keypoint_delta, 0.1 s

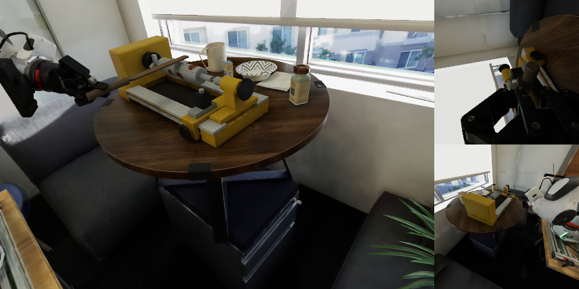R -304 219 546, 94 24 -24, -20 96 18, 20. Camera 370, -7 60 79, 99 11 0

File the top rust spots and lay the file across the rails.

R491512487496517503504480497
